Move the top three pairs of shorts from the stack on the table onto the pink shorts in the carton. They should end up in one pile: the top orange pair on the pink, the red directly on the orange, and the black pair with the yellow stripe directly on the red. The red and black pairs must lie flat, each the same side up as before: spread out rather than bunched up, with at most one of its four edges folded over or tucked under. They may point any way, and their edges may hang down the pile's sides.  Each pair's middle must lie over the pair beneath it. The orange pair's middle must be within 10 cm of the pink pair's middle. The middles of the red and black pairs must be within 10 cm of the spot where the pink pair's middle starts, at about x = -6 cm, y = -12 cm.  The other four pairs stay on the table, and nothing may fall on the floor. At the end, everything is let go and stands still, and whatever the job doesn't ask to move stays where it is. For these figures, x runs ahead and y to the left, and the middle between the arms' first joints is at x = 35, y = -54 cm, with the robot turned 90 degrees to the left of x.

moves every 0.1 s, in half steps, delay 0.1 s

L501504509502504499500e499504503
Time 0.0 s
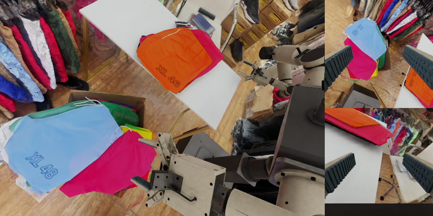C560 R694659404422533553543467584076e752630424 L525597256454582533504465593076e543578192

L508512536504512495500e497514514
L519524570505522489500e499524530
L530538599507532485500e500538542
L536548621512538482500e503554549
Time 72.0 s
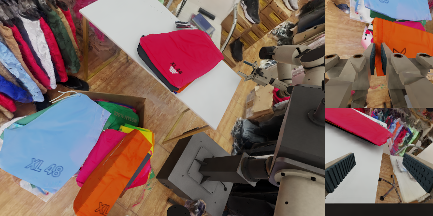C560 R694659404422533553543467584076e752630424 L508702203474578557554463575008e580655194

L532550546513500498493e537518525
L540556550513500498493e544520528
L522528524506500498493e524510513
L505506504
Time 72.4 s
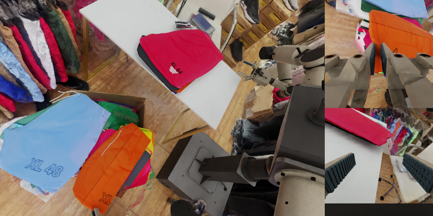C560 R694659404422533553543467584076e752630424 L514711211475574562554458573008e586658198

hold
hold
hold
L488510486499488498493e501500502
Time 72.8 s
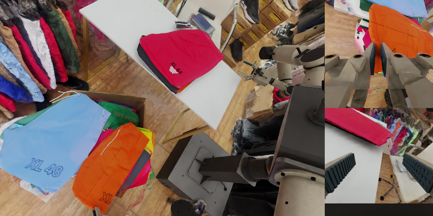C560 R694659404422533553543467584076e752630424 L514711211475574562554457572008e586658198

L467530460498470494493e501500504
L468534457498468494493e499500503
L485516479499484498493e502500503
L498504497
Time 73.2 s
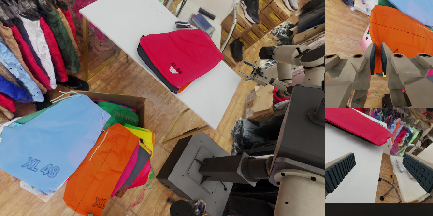C560 R694659404422533553543467584076e752630424 L509716204467576556540457581008e586658198

hold
hold
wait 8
L500500500500500500515
L500500500500500500515
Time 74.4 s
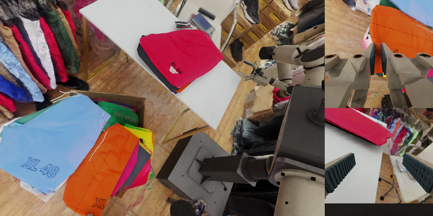C560 R694659404422533553543467584076e752630424 L509716204466576556539457582009e586658198

L500500500500500500513
hold
hold
hold
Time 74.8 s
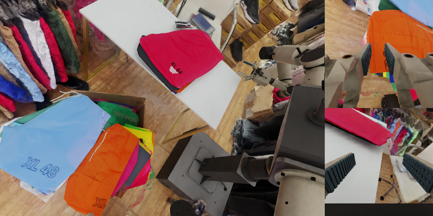C560 R694659404422533553543467584076e752630424 L509716204466576556539457582022e586658198

hold
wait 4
L504484502502498496500e497498499
L512454504506492488500e494496502
L518434502509486484500e492496503
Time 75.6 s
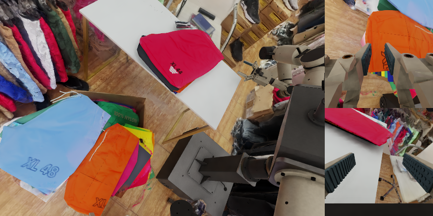C560 R694659404422533553543467584076e752630424 L510713204468576557536454581022e586658199

L516446501506488488500e494496502
L506478501502496496500e497498502
hold
hold
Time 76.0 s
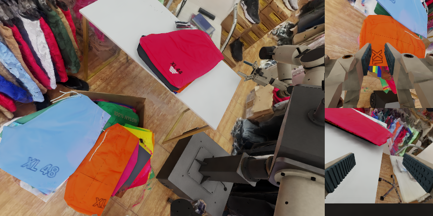C560 R694659404422533553543467584076e752630424 L512705204469576557528449582022e585657199

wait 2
L503502505502500499500e501500502
L512506514504496495500e509504506
L521512527506490488500e521508512
L530518540510486483500e531510517
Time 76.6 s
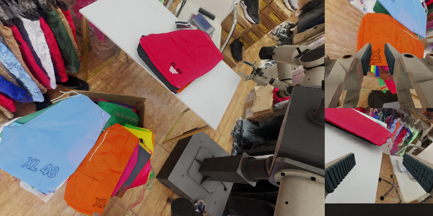C560 R694659404422533553543467584076e752630424 L514706207470575558524447581022e587658200

L541522552512484479500e540512523
L551524559515480475500e550514526
L561524567517478471500e558514528
L567524572517476469500e564512529
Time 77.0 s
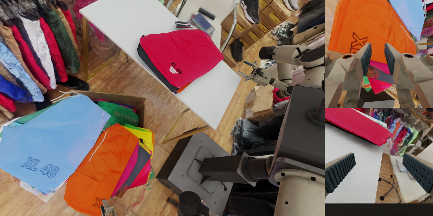C560 R694659404422533553543467584076e752630424 L523710218474574562503436577022e596660205

L573520573518474466500e568508531
L579516574521474464500e571504531
L581512575521472464500e572502530
L582508572518472463500e575498528
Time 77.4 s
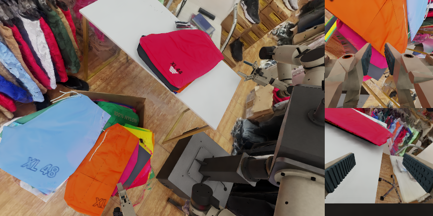C560 R694659404422533553543467584076e752630424 L539714234480570568470429564022e610662212

L578504567518474463500e570494524
L574498561518476463500e564492522
L567494554516478467500e557490519
L558494545514482471500e551488518
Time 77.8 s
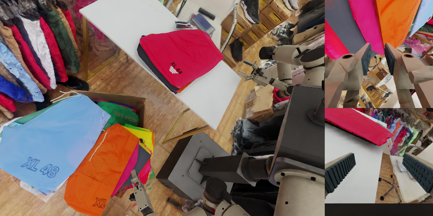C560 R694659404422533553543467584076e752630424 L555714248485566574440435545022e624661217

L550494536512484475500e542488515
L535494526507488483500e534490510
L520496515504494492500e518494505
L506498505e506498501
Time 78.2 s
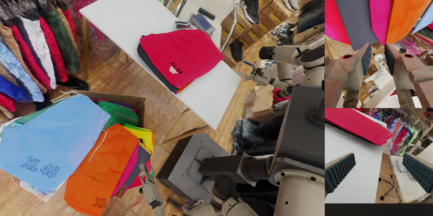C560 R694659404422533553543467584076e752630424 L564713255487562577426442534022e632659220

hold
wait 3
L491514504e490502500
L469546512497502499500e470506502
L457564518494502502500e455506502
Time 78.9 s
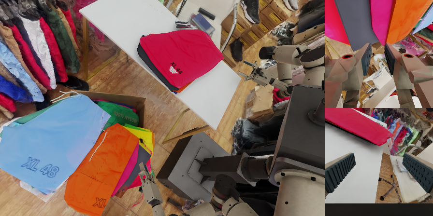C560 R694659404422533553543467584076e752630424 L563716256487562577425443534022e632659220

L465550517e465504502
L486520507e483502500
L497502502
hold
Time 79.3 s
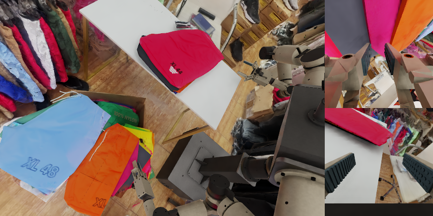C560 R694659404422533553543467584076e752630424 L557724259487564576426443535022e626659220

hold
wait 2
L500500500500502500478
L500500500500502500478
L500500500500500500488
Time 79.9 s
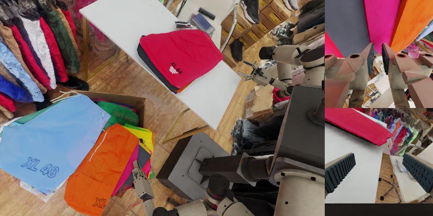C560 R694659404422533553543467584076e752630424 L557724259487564576426443536011e626659220

L500500500500500500493
L500500500500500500493
L500500500500500500493
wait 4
L507502495500508500493e491504494
L525502483498526501493e471510479
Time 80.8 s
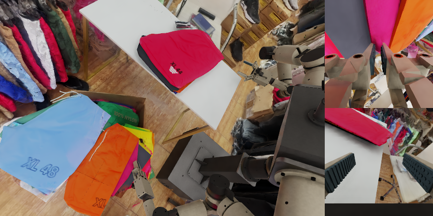C560 R694659404422533553543467584076e752630424 L557724259488564576426443536009e625660219

L541498464498544501493e453514464
L552494449500552500493e443514457
L544490445500544500493e450510459
L527492459500528500493e467506474
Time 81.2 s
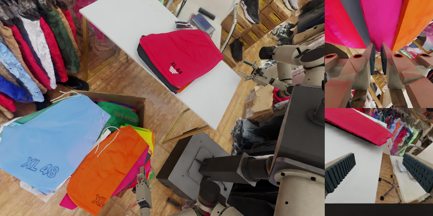C560 R694659404422533553543467584076e752630424 L567723251513564576442443558009e616662213

L507496483500512500493e485502489
hold
hold
hold
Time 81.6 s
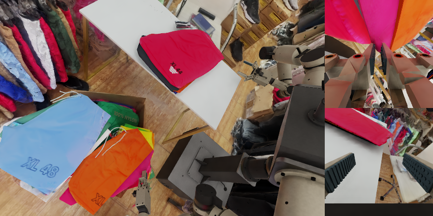C560 R694659404422533553543467584076e752630424 L569722247520564574447443563009e612663210

hold
L502502499500508500493e489500495
L502504496500522500493e465500485
L502504492500524500493e461498483
L498502494500512500493e480498492
hold
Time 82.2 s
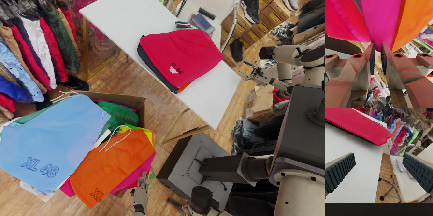C560 R694659404422533553543467584076e752630424 L569723246529564571455443569009e607662208

hold
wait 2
L500500500500500500515
L500500500500500500515
L500500500500500500512
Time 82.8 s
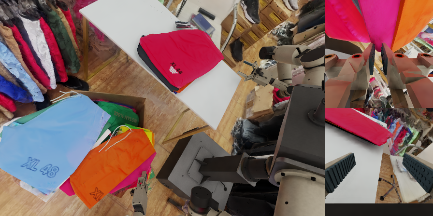C560 R694659404422533553543467584076e752630424 L569723246529564571456443569015e606662207

hold
hold
hold
hold
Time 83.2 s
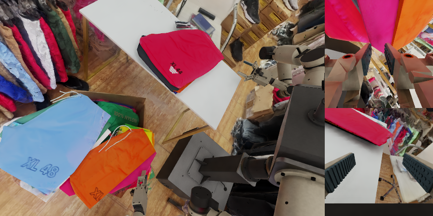C560 R694659404422533553543467584076e752630424 L569723246529564571456443569022e607662207

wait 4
L498494501498498501500e506500501
L492474506498492501500e516502501
L488454511500484500500e524502503
L489444512500482500500e528502505
L495444513500486500500e527502503
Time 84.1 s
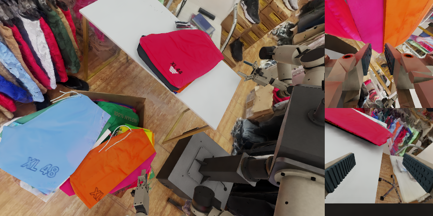C560 R694659404422533553543467584076e752630424 L567716248523564573450443566022e610663208

L500462510501490502500e518500502
L501486504e509500503
hold
hold
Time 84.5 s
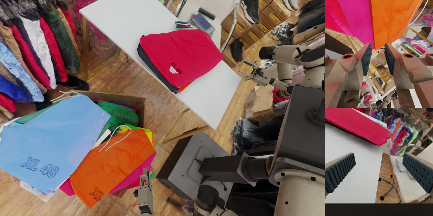C560 R694659404422533553543467584076e752630424 L567709249518564575447443562022e613663208

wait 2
L495500503e497500499
L479504515497496499500e491498501
L457508532496488498500e488498504
L441510548496484498500e483496504
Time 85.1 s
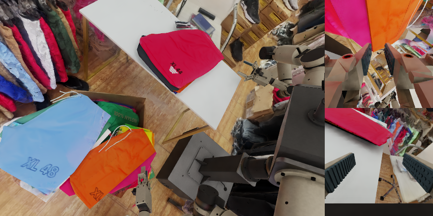C560 R694659404422533553543467584076e752630424 L563710252516565574444444561022e612662209

L430510556496482501500e479496505
L421510565496478501500e476494507
L415510571497474499500e473492507
L413508575497474499500e470492506
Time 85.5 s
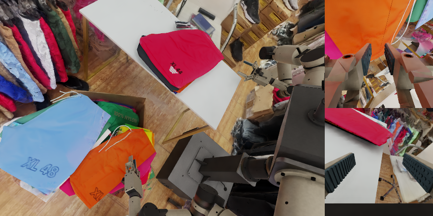C560 R694659404422533553543467584076e752630424 L547712265504567574435446553022e607661210

L415506574498474501500e469490507
L420502570499474503500e471490508
L426500566499476503500e471490508
L433498558501478502500e474490508
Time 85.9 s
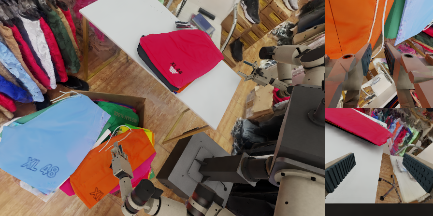C560 R694659404422533553543467584076e752630424 L528713281488568573425445538022e601659211

L443498547502480503500e479490508
L453496538503484505500e485492506
L468496527502488503500e488494504
L483498517501494502500e491496501
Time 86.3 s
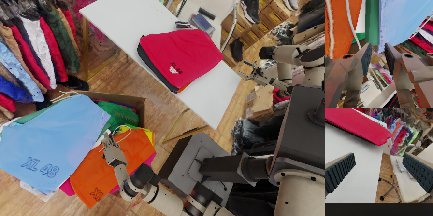C560 R694659404422533553543467584076e752630424 L517713290477566572422443527022e597658213

L495500506e496498501
hold
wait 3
L495504503e494498502
L482516510e480490509
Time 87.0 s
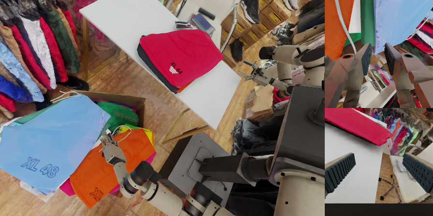C560 R694659404422533553543467584076e752630424 L515713292475565571422443525022e595657213

L473528517498500501500e467484516
L469530519e461480517
L474526518497502499500e463478516
L484516511e474484511
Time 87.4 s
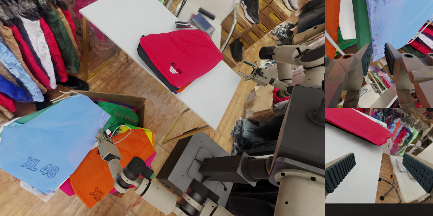C560 R694659404422533553543467584076e752630424 L510718295475566571422443526022e590654216

L493504505e491494504
hold
hold
hold
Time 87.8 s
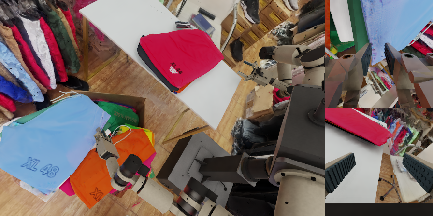C560 R694659404422533553543467584076e752630424 L508720296475566570422443527022e587652217

hold
L500500500500500500478
L500500500500500500478
L500500500500500500488
hold
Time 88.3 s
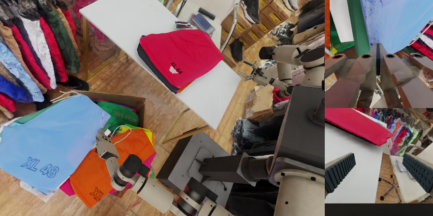C560 R694659404422533553543467584076e752630424 L508720296475566570422443527000e587652217

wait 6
L500500507e498498501
L502498523498504504500e493494505
L506498540493508507500e486486512
L507498551488510511500e483480517
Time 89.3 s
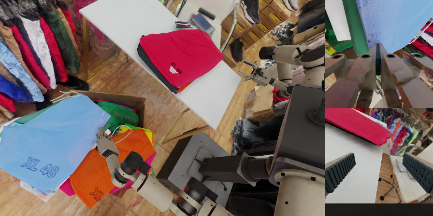C560 R694659404422533553543467584076e752630424 L509719300475567570424442529000e585651218

L505500553486510512500e478474520
L499504544485508513500e479472522
L492504535484508516500e482472523
L488500525487506516500e485476520
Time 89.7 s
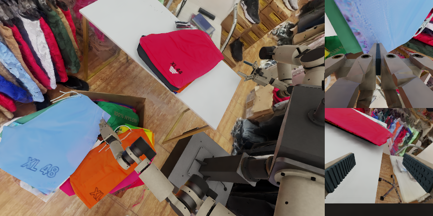C560 R694659404422533553543467584076e752630424 L509720310473572564432439540000e581646222

L486500515492504513500e489482515
L490500507493502507500e492488510
L497498502e496494505
hold
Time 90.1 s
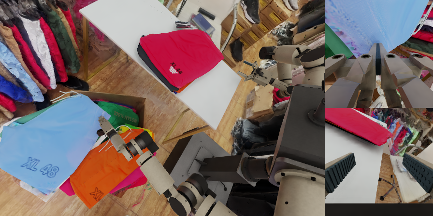C560 R694659404422533553543467584076e752630424 L507720313469573560438436546000e579642225

hold
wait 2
L500504500
L499506498
L498504501
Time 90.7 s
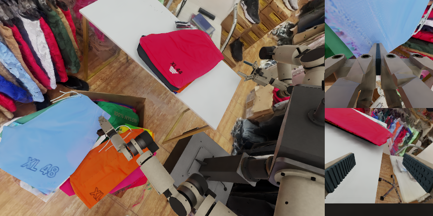C560 R694659404422533553543467584076e752630424 L507720313469574560438436546000e579642225

L498502501
L500502500503500501500
L500504500
L500506500
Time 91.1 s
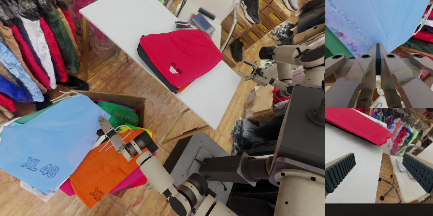C560 R694659404422533553543467584076e752630424 L506721313469573561438436545000e579642226

hold
hold
hold
hold
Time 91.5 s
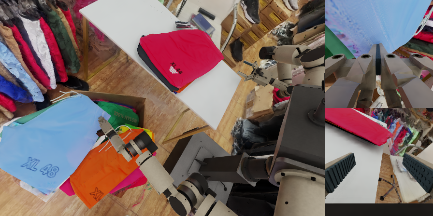C560 R694659404422533553543467584076e752630424 L506722313469573561438436545000e579642226

L494490495
L490480490
L489480488
L484490484
L480498482499500503500
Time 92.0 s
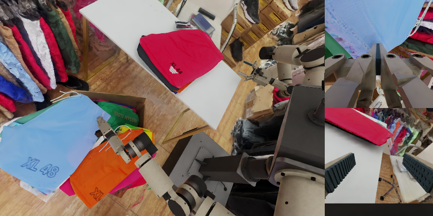C560 R694659404422533553543467584076e752630424 L504718311469573561438436545000e578643223

L477500482
L477500482502498503500
L477498482
L482502481499498503500
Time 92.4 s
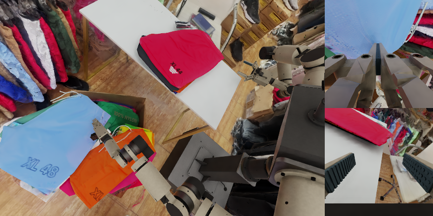C560 R694659404422533553543467584076e752630424 L500718308467572561439434544000e576643222

L477500482
L480500482501498502500
L479498483502498503500
L480502482
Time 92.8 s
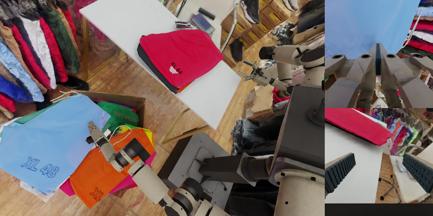C560 R694659404422533553543467584076e752630424 L495718303465571561440433543000e575642220

L481500484499500503500
L484498487
L486500488501498502500
L486500488
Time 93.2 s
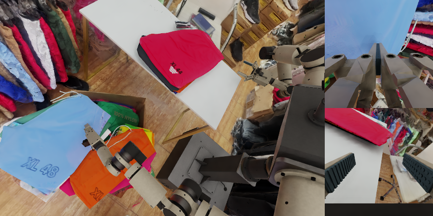C560 R694659404422533553543467584076e752630424 L492718300463570561441432543000e573642219

L489500488499500503500
L489498491
L492502491
L491500494501498502500
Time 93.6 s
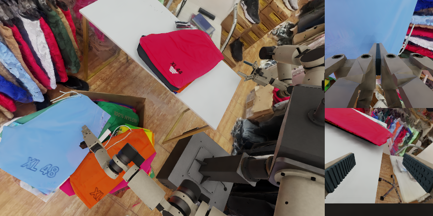C560 R694659404422533553543467584076e752630424 L490718298462569561442431542000e573642218

L491500494
L493502493
L494498495
L494498495
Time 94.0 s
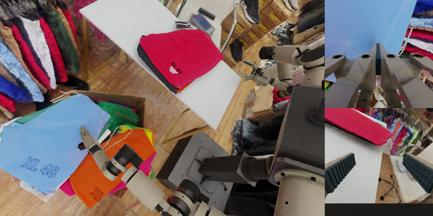C560 R694659404422533553543467584076e752630424 L488718297461569561442430542000e572641218

L494500495
L495500496
L496500498
L499502498
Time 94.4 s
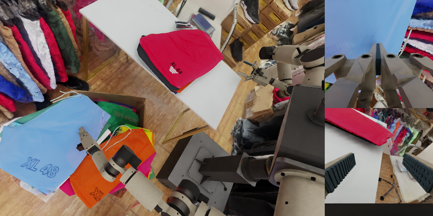C560 R694659404422533553543467584076e752630424 L487718296461569561442430542000e571640218

L500504500
L500506500
L500504500
L500504500
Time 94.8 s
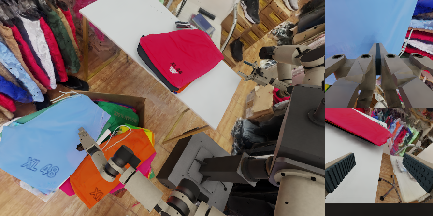C560 R694659404422533553543467584076e752630424 L487719296461569561442430542000e571640218

L500504500
L500504500
L500504500
L500504500
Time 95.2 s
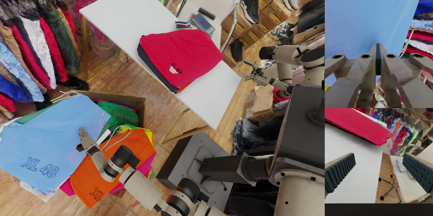C560 R694659404422533553543467584076e752630424 L487720295461569561442430542000e570639219

L500506500
hold
hold
hold
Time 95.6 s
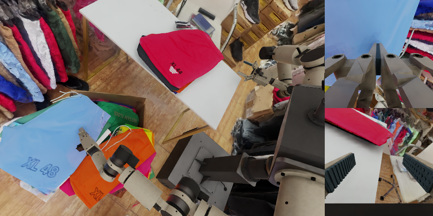C560 R694659404422533553543467584076e752630424 L487720296461569561442430542000e570639220

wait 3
L500504500
L500506500
L500504500
L500504500
